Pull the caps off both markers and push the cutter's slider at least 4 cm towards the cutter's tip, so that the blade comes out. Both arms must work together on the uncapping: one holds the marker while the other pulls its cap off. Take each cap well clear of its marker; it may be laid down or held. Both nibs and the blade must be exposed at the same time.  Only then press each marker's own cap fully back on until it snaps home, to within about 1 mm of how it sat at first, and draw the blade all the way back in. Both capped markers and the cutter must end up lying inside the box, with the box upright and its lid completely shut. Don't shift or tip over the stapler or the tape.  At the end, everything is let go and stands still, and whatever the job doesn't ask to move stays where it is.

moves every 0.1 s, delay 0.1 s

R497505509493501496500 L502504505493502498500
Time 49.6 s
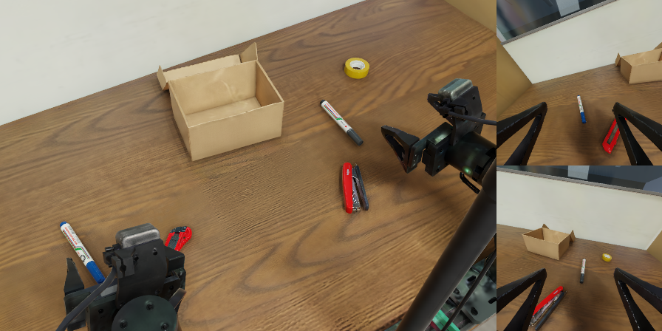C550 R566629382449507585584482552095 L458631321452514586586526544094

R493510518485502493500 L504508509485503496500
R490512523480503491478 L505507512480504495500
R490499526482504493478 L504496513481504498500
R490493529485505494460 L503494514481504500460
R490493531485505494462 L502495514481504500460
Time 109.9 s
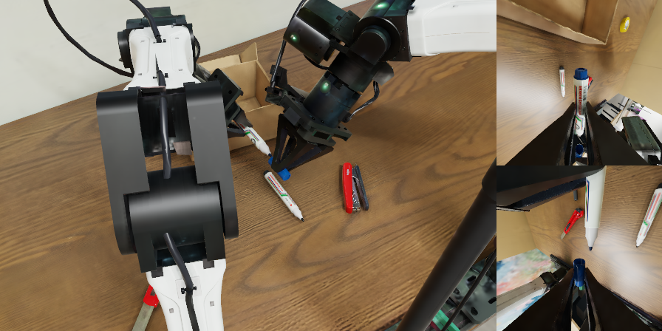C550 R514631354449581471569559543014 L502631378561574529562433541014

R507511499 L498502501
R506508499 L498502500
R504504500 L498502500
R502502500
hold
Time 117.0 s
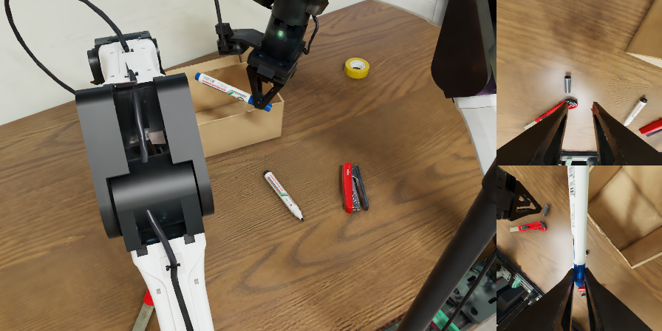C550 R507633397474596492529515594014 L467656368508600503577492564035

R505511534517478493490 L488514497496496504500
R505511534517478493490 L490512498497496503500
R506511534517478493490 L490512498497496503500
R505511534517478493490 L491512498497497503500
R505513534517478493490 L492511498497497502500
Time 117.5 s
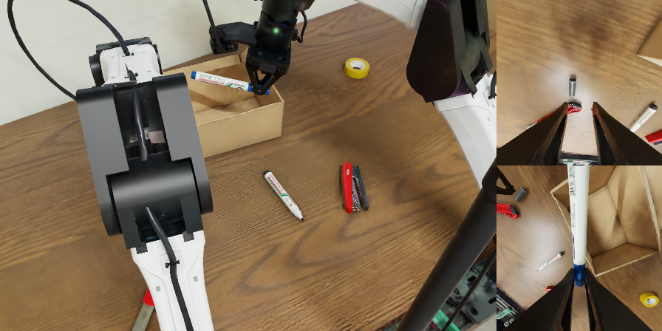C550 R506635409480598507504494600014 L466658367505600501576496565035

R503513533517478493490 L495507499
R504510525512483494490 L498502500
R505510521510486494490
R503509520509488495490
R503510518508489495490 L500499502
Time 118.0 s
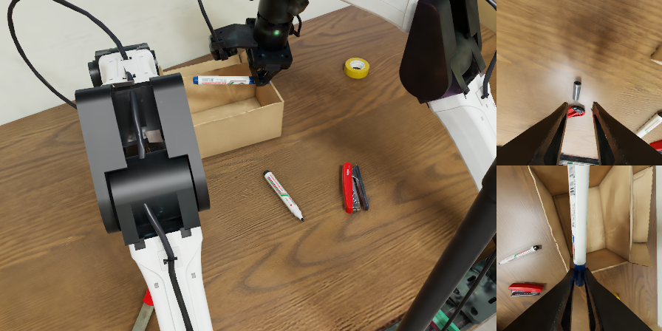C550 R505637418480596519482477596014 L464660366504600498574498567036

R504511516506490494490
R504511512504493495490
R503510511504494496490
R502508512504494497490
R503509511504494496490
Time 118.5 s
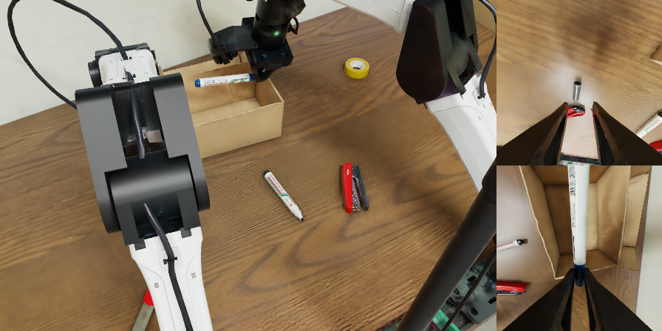C550 R504638422481595524472471592014 L464660366504600498574498567036

R504511512504494496490
R504511509502496496490
R505511505500497496490
R505511503499499497490
R504509503 L500498501
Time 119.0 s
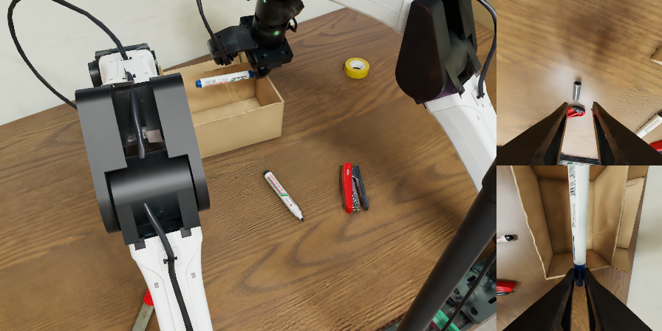C550 R504639424481595526467469589014 L464660366504600498574498567036

R504508503 L500498501
R504508502
R503507502
R502506501
R502504500
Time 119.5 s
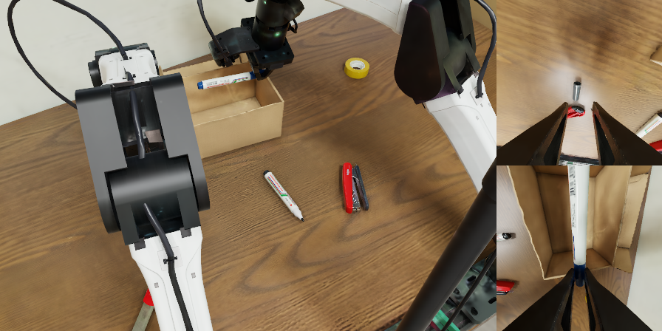C550 R505640425482595526467469589014 L464660367504600499574498567036

hold
hold
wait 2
R496500503502501502490
R490500507504502504490
R492508505501502501490
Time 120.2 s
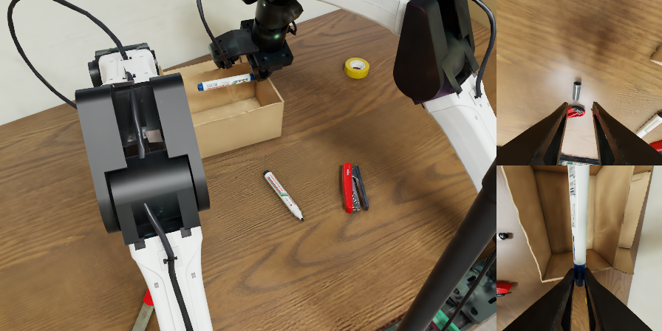C550 R504641426481594528467467589014 L464660367504600499574498567036

R496518501497502498490
R497531500496502496490
R497532500496502497490
R497523500
R497520500496501497490
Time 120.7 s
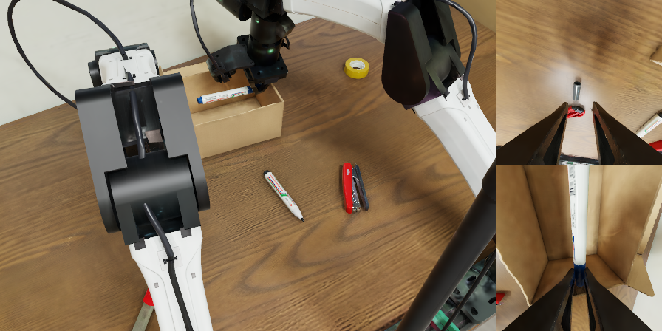C550 R503651427485596525467472590014 L464660367504600499574498567036

R499520498493501494490
R497519500493501494490
R495511502496501497490
R494504503
R494501503502502502490
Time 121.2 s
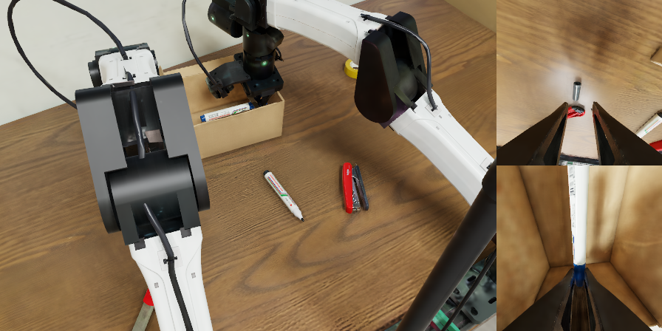C550 R504661426495599516464484592014 L464660367504600499574498567036

R496501501
R498503500
R498498499
R497495500
R498490500
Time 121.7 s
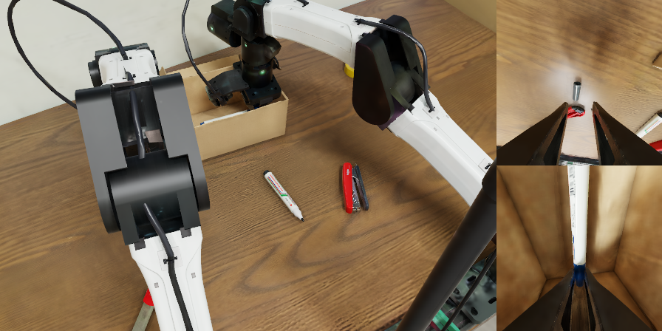C550 R504667426496599515465485592014 L464660367504600499574498567036

R496485501502501503490
R496483501502501504490
R495482502503501504490
R496481501502501504490
R496479502503501504490
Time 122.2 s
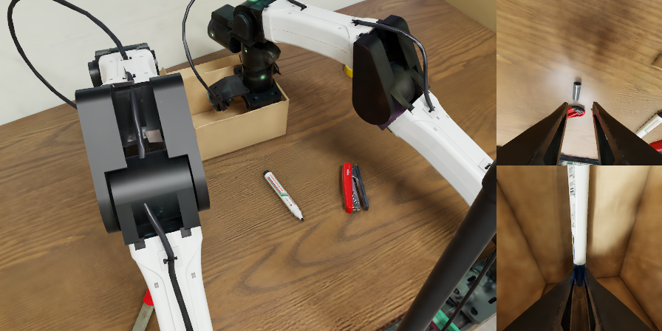C550 R504668426496599514465485592014 L464660367504600499574498567036

R496480502503501503490
R496484502502501503490
R497491501
R498496500
R498496500
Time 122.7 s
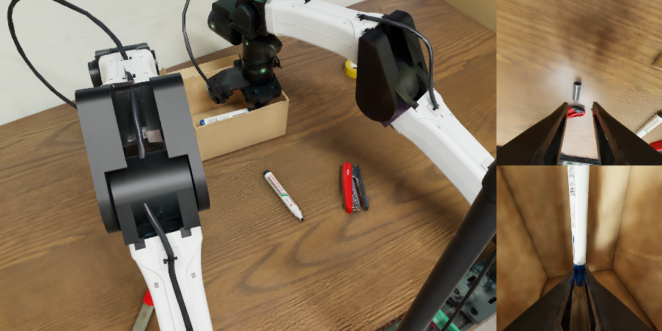C550 R504664427494598516466483592014 L464660367504600499574498567036

R498496500
R499498500
R499499500500500500519
R499500500500500500519
R498500500500500500514
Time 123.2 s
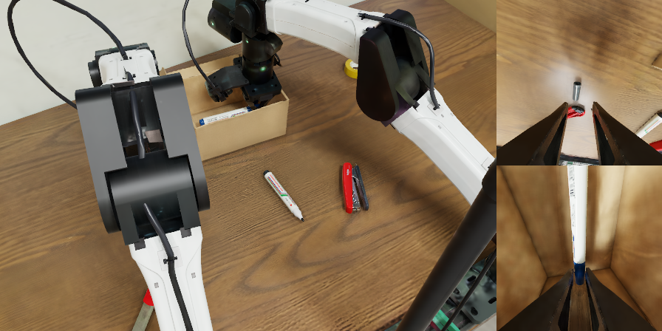C550 R503662427493598518466481592032 L464660367504600499574498567036

R500503499
R500505499
R501508498
R502509498
R501509498
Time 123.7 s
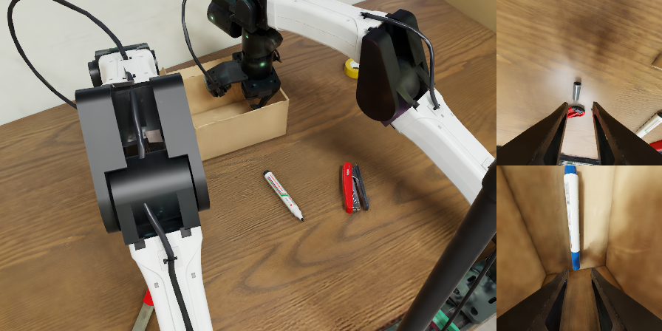C550 R503660428492598519467480592032 L464660367504600499574498567036

R501486497503499503500
R500463498507499507500
R502445493508502508500
R499427494510504511500
R500437490506509509500
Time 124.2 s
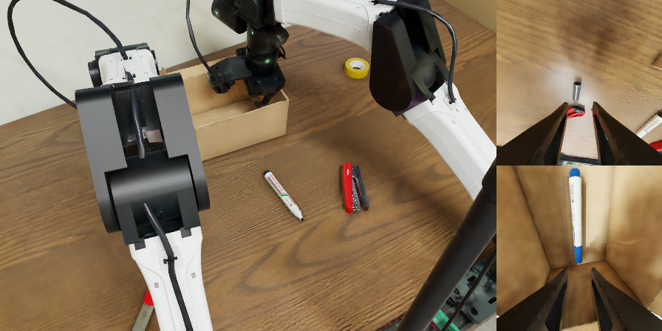C550 R504650426487596524469474591032 L464660367504600499574498567036

R503456483502513506500
R505479474496518502500
R505488469493521500500
R507492467492524498500
R506492468493525498500
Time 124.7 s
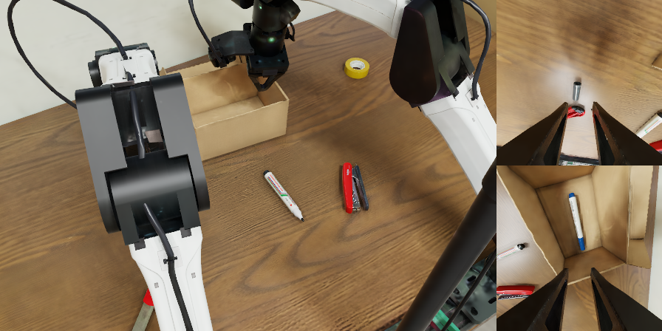C550 R507641418491597521490478597032 L464660367504600499574498567036

R505492470495526499500
R504493470496526500500
R507496468496526500500
R508498467496527500500
R508500467498527501500
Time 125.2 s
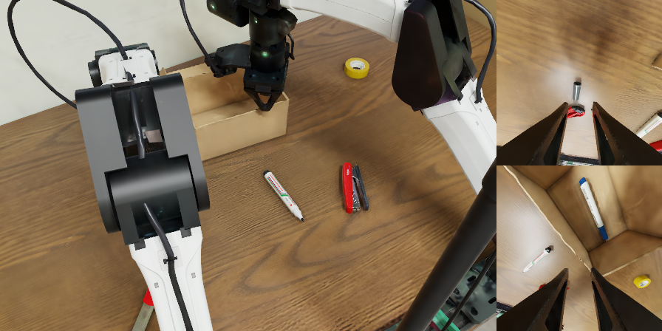C550 R511643406502599514520486597032 L464660367504600499574498567036

R506501468499528503500
R505503468499528504500
R505504468499528504500
R505507468499528503500
R505509468498528503500
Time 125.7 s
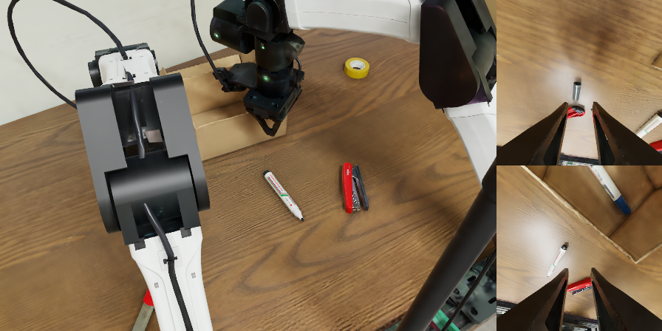C550 R514648393506599511551488585032 L464660367504600499574498567036

R505511469498529504500
R505510472499527504500
R504505479499521503500
R503505483500517503500
R502506487500515503500
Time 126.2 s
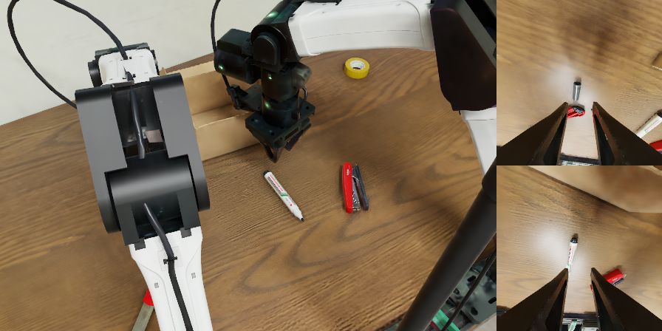C550 R517654383507599508574490566032 L464660367504600499574498567036

R502506487500513502500
R501504488500511502500
R501503490500509503500
R501503491500507503500
R501502492500506502500
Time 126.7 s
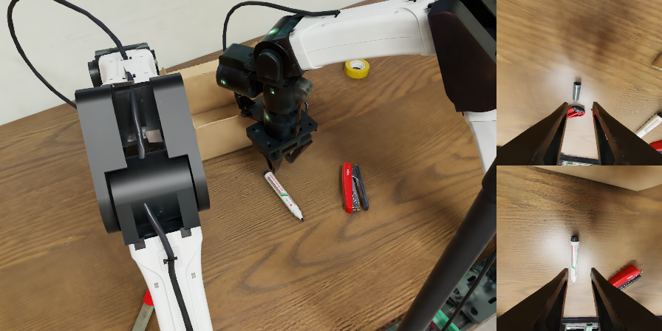C550 R518658380508600506583490555032 L464660367504600499574498567036

R501502493500505502500
R500502493501504502500
R501501494501503502500
R501498494
R500496495
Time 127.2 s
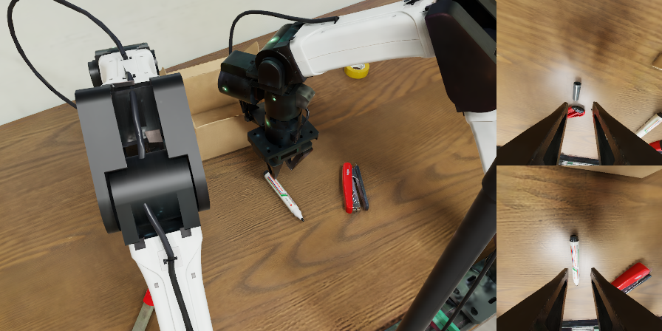C550 R518660379508600505586491550032 L464660367504600499574498567036

R500495496
R499495496
R500495496
R500496497
R500497498
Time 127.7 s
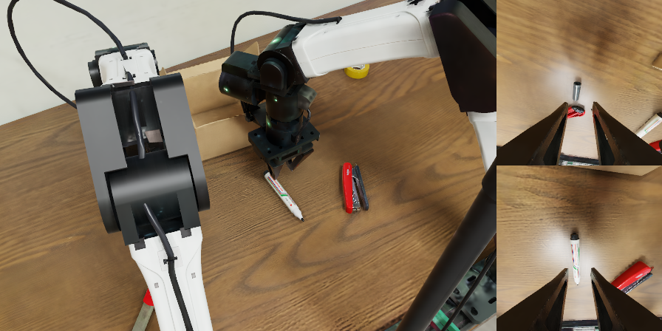C550 R518659378506600506586492550032 L464660367504600499574498567036

hold
hold
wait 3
R499507500
R499514500500501500500
R500520499
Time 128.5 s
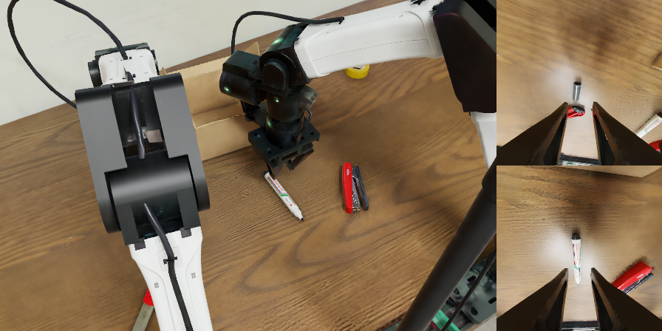C550 R517660378504600507586493550032 L464660367504600499574498567036

R501523498
R502524498498501497500
R504524498498501497500
R504525498497501496500
R506526497497501495500
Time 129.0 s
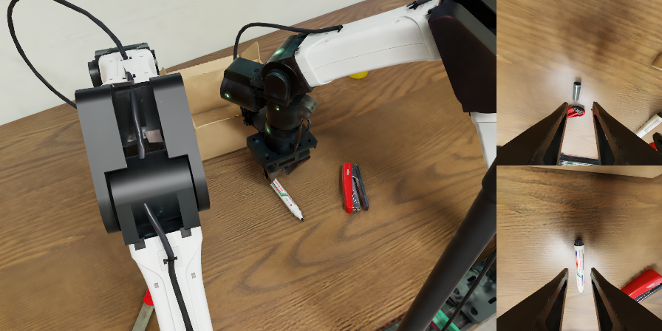C550 R516664378502600508587494549032 L464660367504600499574498567036

R505525498497501495500
R506525498497501495500
R505524498497500496500
R506524498497500496500
R506521498497500495500
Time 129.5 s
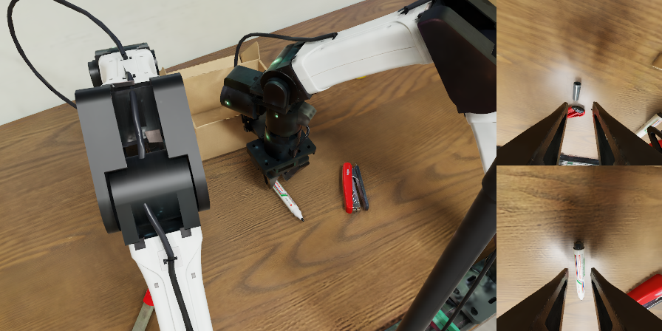C550 R516667378502600508587495548032 L464660367504600499574498567036

R506519498498500495500
R506517499498500495500
R506516499498500496500
R505516498498500496500
R505516498497500496500
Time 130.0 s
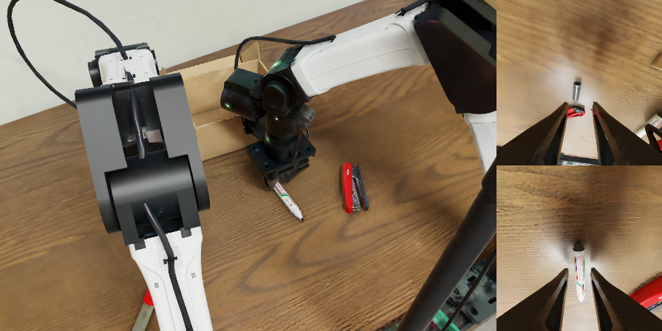C550 R517669378503600507587494548032 L464660367504600499574498567036

R505513498498500496500
R503508499
R501502501
R501502500
R501486500
R502469500
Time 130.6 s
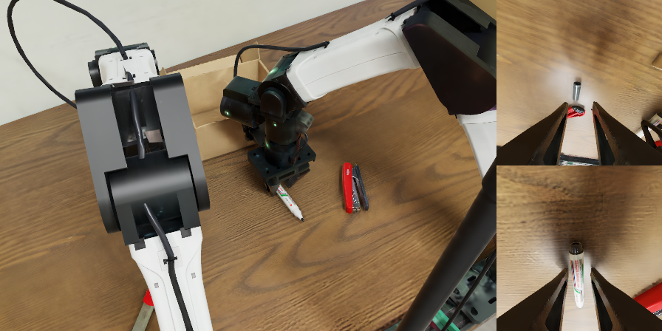C550 R518671377506600506587492549032 L464660367504600499574498567036

R499463501
R490460507503500506500
R488462508504500507500
R490465507504500507500
R490472507503500506500
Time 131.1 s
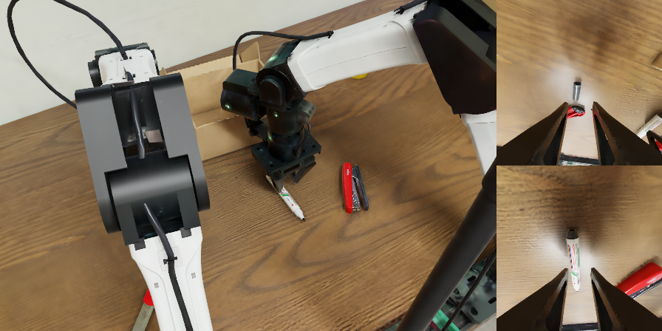C550 R520665376510599503587490549032 L464660367504600499574498567036

R491476506503500505500
R491478506503500505500
R492479506503500505500
R492479505503500505500
R492480505503500505500
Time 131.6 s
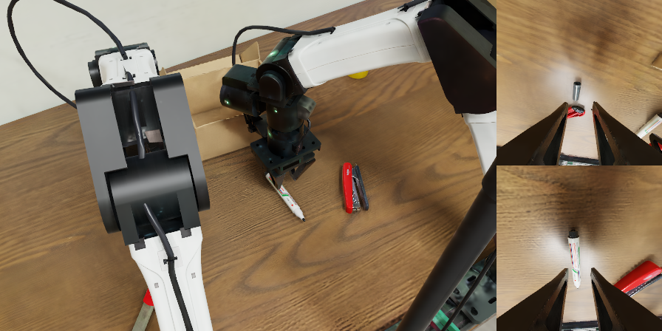C550 R520664376510599503587490549032 L464660367504600499574498567036

R493482505503500505500
R495488504502500504500
R499495502
hold
hold
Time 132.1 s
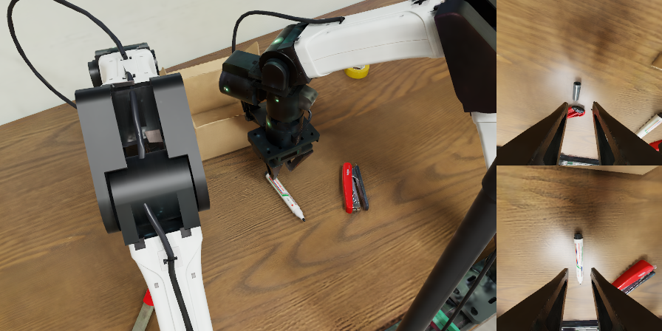C550 R518659378505600506587493549032 L464660367504600499574498567036

hold
R501508500
R502515500500501500500
R504522500
R507527498498501497500
R508528497498501496500
R508528497498501496500
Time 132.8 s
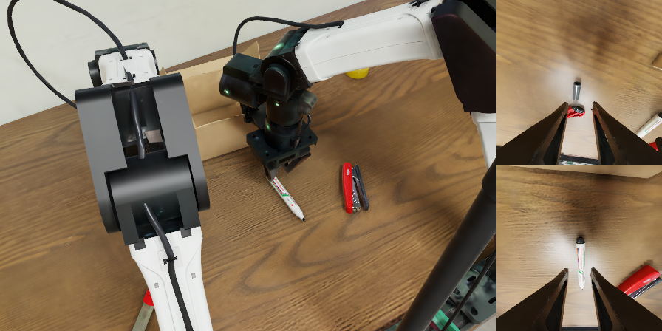C550 R516661378501600508587495548032 L464660367504600499574498567036

R511530496497501495500
R511531495497501494500
R511531496496501494500
R511531496496501494500
R511530496497501494500
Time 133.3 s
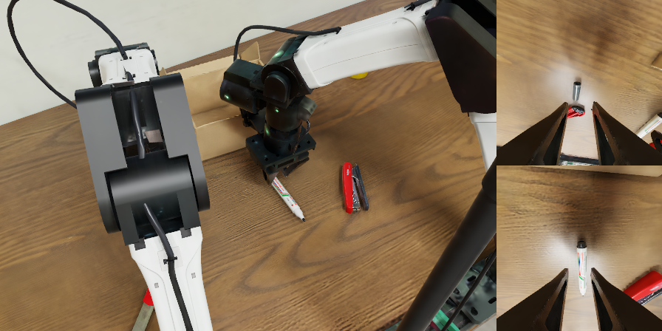C550 R516664378501600508587495548032 L464660367504600499574498567036

R511530496497501495500
R512527496497501495500
R512525495496501494500
R512523495497501494500
R511522496497501494500
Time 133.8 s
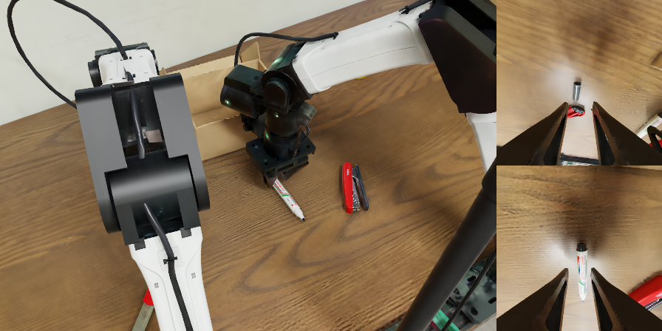C550 R516667378501600508587495548032 L464660367504600499574498567036

R511522496497501495500
R511522496497501495500
R510518496497501495500
R506510499498500497500
R502503501
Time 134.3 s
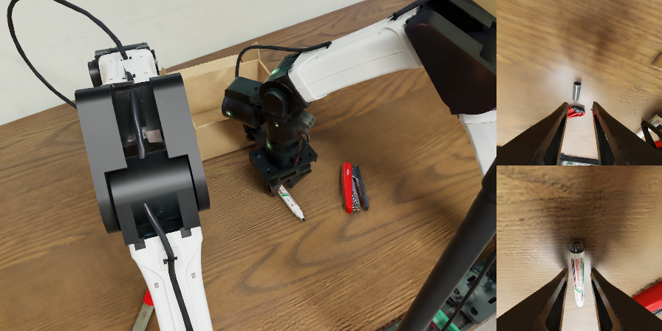C550 R518672377505600506587493548032 L464660367504600499574498567036

R502502501
R502502501
R502502501
R502502501
R502502501
R501502501
R501502501
R501499501
R501497500
R500497501
R500497501
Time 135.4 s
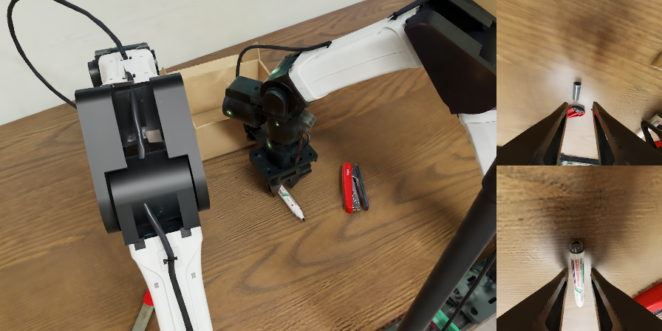C550 R518672377505600505587493549032 L464660367504600499574498567036

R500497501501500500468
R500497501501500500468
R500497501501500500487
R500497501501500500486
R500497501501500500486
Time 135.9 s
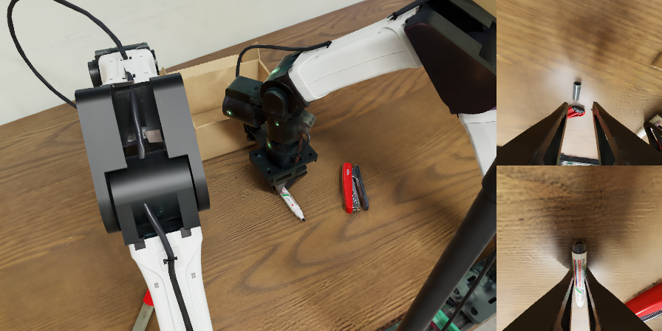C550 R518672377505600505587494549014 L464660367504600499574498567036

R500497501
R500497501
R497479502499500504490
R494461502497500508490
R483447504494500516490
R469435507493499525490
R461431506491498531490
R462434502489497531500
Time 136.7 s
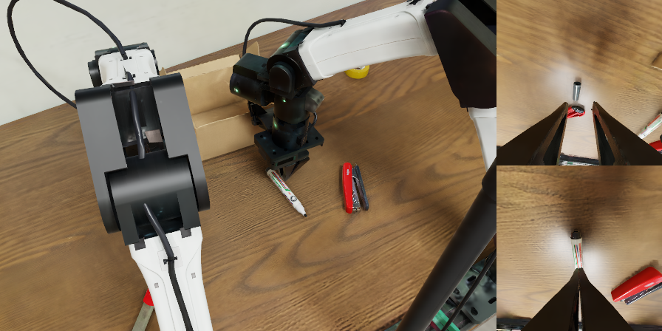C550 R517660380496600497588505547000 L464660367504600499574498567036

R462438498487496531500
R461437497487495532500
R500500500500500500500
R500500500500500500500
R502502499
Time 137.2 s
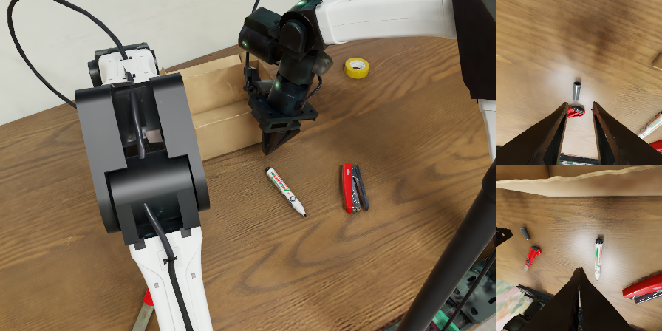C550 R513653383481598489587522545000 L464660367504600499574498567036

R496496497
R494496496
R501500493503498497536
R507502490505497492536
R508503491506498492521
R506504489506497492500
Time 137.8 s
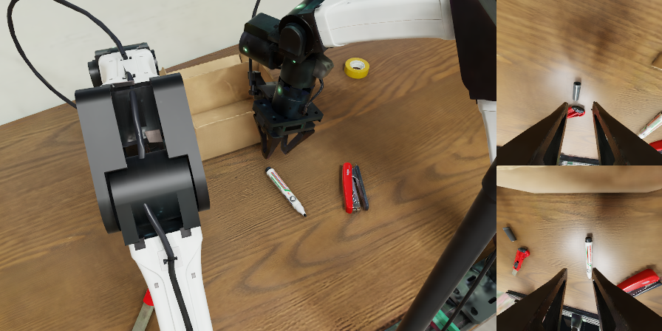C550 R516654382488599492587514546036 L464660367504600499574498567036

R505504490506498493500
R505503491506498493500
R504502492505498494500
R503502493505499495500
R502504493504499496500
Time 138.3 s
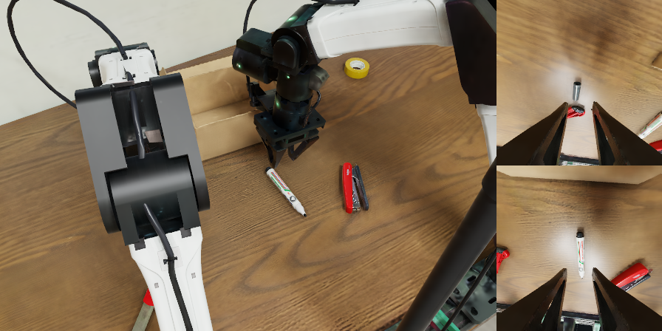C550 R519656381498600499587502550036 L464660367504600499574498567036

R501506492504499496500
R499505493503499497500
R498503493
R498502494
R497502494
